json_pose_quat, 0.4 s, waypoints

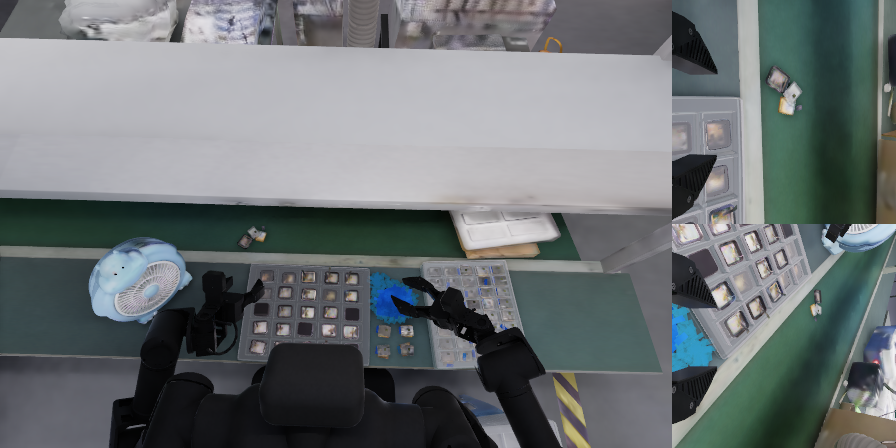R 329 -224 132, 48 70 -54, 82 -58 -3, 56. L 343 226 121, 65 -7 -76, -7 -100 4, 76. Camera 68 -34 1157, 41 0 -91, 3 -100 1
{"right": {"position": [0.329, -0.224, 0.132], "rotation": [0.231, -0.782, -0.397, -0.421], "gripper": 0.056}, "left": {"position": [0.343, 0.226, 0.121], "rotation": [0.031, 0.937, -0.024, 0.348], "gripper": 0.076}}

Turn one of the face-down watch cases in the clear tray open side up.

{"right": {"position": [0.358, -0.125, 0.134], "rotation": [0.328, -0.662, -0.552, -0.386]}, "left": {"position": [0.310, 0.190, 0.085], "rotation": [0.008, 0.995, -0.012, 0.098], "gripper": 0.075}}
